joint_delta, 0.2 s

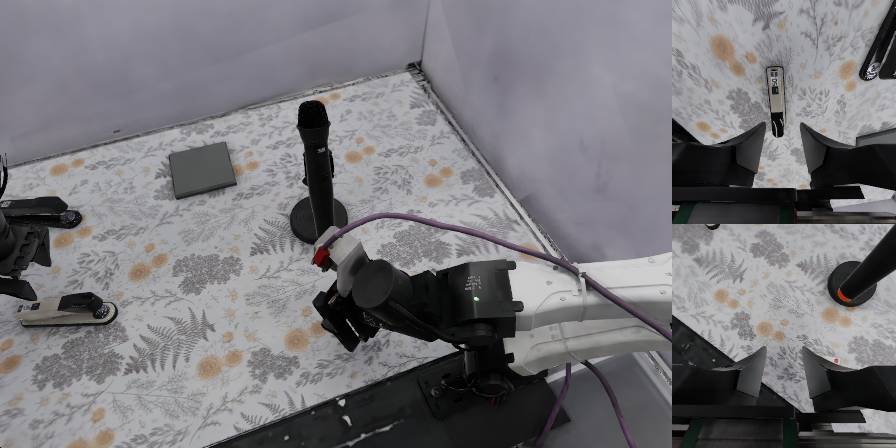R joints 66 42 25 -22 24 19, 151 -113 101, 67 47 -57, 58 -81 0, 55. L joints -2 103 88 -67 -19 -71, 352 316 119, 14 32 -94, 94 -33 3, 56. Camera -124 -19 729, 55 -19 -82, -34 -94 -1

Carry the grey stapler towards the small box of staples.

R500500500500500500501 L503510515464507492501
